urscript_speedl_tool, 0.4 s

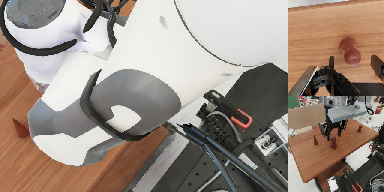R -124 747 292, -1 100 1, -68 0 -73, 66. Camera 819, 0 92 40, 100 0 0

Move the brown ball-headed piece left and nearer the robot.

speedl(in_tool([-0.001, -0.001, -0.115, 0.00, 0.00, 0.01]), a=5)
rq_move(0)
